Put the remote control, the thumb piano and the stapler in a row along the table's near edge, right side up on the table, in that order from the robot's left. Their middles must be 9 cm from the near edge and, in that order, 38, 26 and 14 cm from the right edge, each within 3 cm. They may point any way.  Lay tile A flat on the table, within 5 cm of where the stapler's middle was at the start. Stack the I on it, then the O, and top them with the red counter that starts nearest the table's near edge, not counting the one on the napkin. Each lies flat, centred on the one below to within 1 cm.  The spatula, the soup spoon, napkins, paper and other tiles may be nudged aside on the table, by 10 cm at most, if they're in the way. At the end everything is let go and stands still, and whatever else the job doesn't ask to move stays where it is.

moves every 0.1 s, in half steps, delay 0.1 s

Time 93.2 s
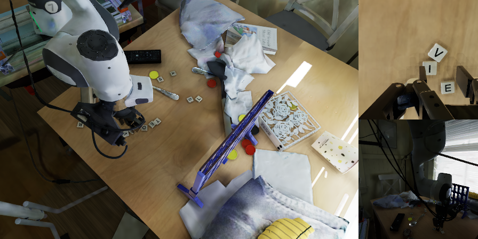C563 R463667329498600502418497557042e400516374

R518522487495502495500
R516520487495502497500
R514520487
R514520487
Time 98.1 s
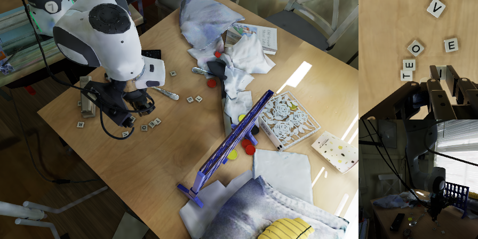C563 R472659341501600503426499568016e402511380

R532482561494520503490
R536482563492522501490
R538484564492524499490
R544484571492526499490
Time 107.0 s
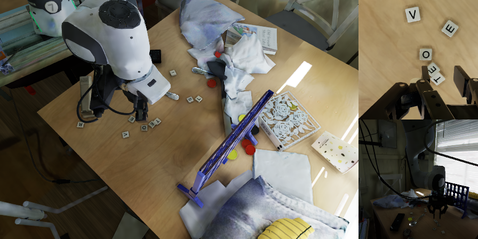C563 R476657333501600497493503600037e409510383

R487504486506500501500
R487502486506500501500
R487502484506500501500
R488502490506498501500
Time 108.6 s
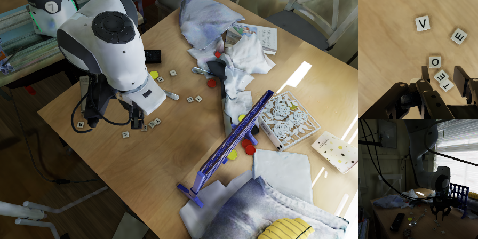C563 R473658330500600501493499600037e407512380

hold
R500518500
R502532502
R502540500
R503544495
R504542491
R508536490492500499500
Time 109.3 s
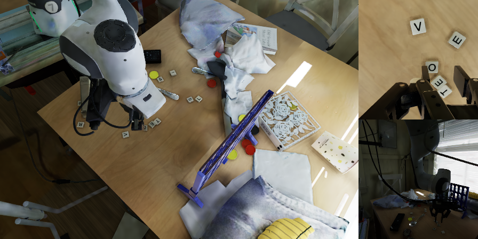C563 R473663331499600504493496600037e408514378

R508532490491500498500
R508528490491500498500
R508522490492502499500
R508520490492502499500
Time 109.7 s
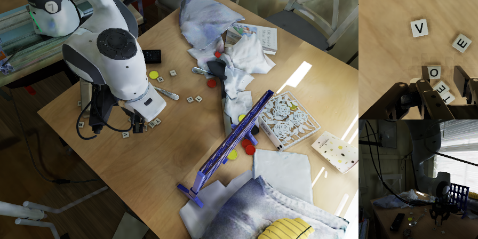C563 R473667331499600503492497600037e409516376

R508516490492502499500
R509516492491502498500
R507516493491502498500
R507514493492502499500
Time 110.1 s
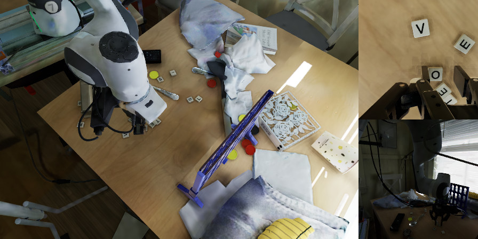C563 R473668331499600503492497600037e410517375

R507510493494502499500
R507506493494502499500
R506504491494502499500
R507504493494502499500
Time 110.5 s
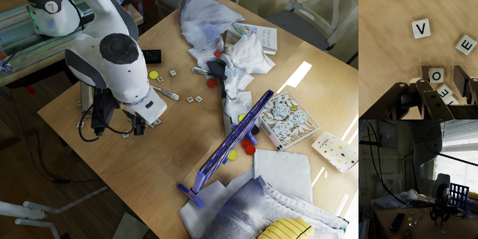C563 R473669331499600503492497600037e410518375

R505504495494502499500
R504504497
hold
hold
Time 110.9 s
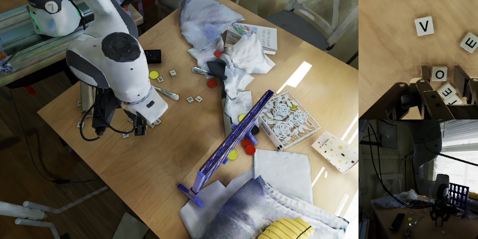C563 R474670330500600500493500600037e411518375

hold
R498500500500500500464
R498500500500500500464
R498500502500500500466
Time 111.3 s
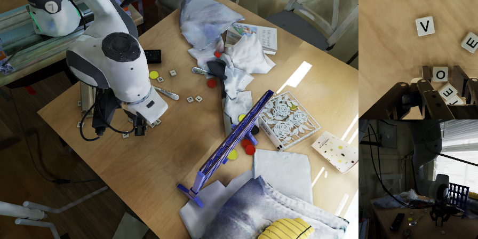C563 R474670330500600500493500600024e411518375

R498500502500500500476
R498500502500500500484
R498500502500500500484
R498500502500500500484
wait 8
R501474506
R501448508500496500490
R512436532500492500490
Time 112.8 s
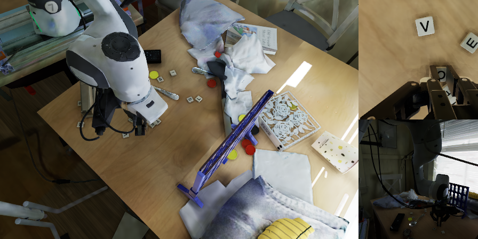C563 R474669330500600500493500600016e411517376

R518428556500488500490
R517436568502488502490
R517448582503486504490
R518460586503486504490
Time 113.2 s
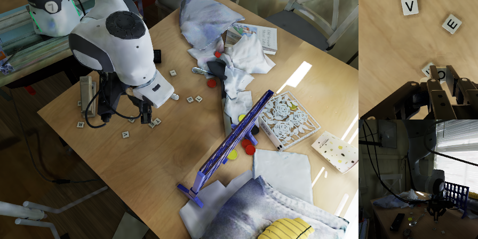C563 R479662338502600499487502599016e411513381

R520468588503486504490
R525474589503486504490
R529478590503486504490
R532480588500488502490
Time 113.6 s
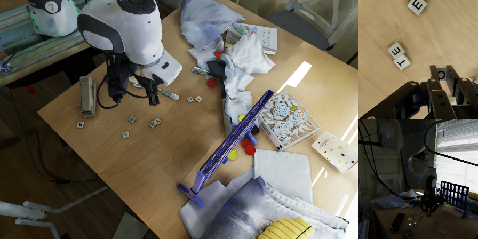C563 R483660352501600500478500598016e412509386

R534482587500488502490
R536482587500488500490
R536484583498486500490
R535484579498486500490
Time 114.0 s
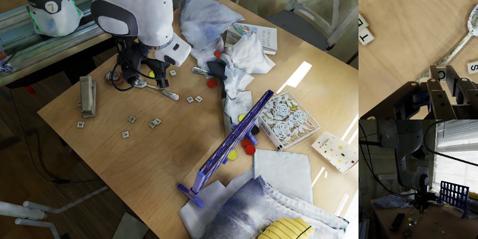C563 R488660366500600501471499596016e416508389

R533486571498488500490
R530486562496488501490
R525488548496490499490
R518488531496494499490
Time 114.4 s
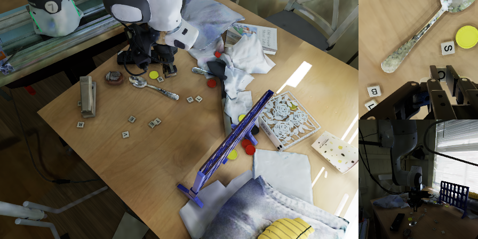C563 R493660378499600501465499594016e419507392

R516492521498494498490
R515494516
R515496514
R515498514498496498490
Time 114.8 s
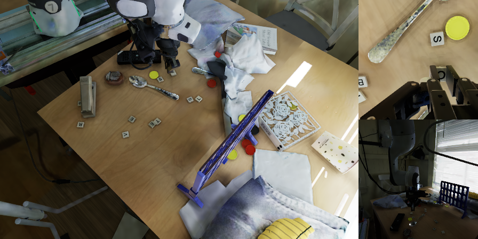C563 R494660382500600501463499593016e420507393

R517500513
R517502513
R516504511498496500490
R516504507
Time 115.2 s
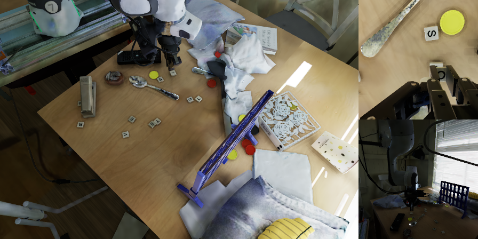C563 R495660384500600500461500592017e421507394

R513502504
R512502498
R511500494
R511500492
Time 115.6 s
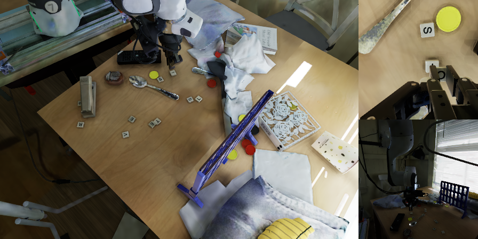C563 R495661385499600500461500592017e422507394

R511500492
R513498494
R513498494
R511498496
R508500497
R504502497
hold
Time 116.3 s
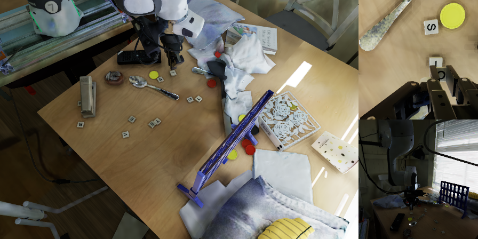C563 R497660385500600500461500592017e422508394

hold
hold
hold
hold
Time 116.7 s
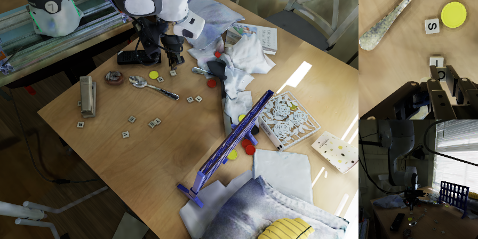C563 R497661385500600500461500592017e422508394

hold
hold
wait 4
R500508500
R498518500
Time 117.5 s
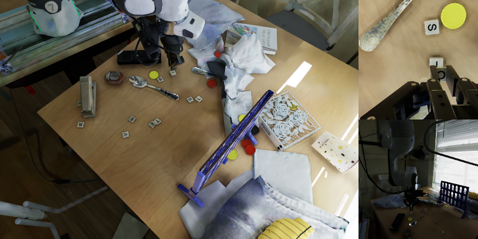C563 R496661385500600500460500592017e423508394

R500524500
R502526502
R505526503
R507526505
